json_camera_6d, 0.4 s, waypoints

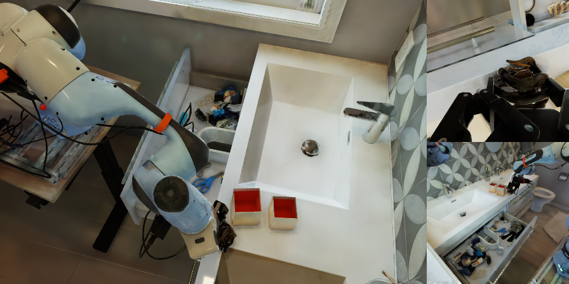R 8 253 935, 24 45 86, 49 -82 29, 75. Camera 930, 0 -57 -82
{"arm": {"position": [0.008, 0.253, 0.935], "rotation": [-0.838, -0.352, 0.417, 0.490, -0.822, 0.290], "gripper": 0.075}}

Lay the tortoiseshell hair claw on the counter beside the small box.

{"arm": {"position": [0.008, 0.253, 0.935], "rotation": [-0.838, -0.352, 0.417, 0.490, -0.822, 0.290], "gripper": 0.088}}
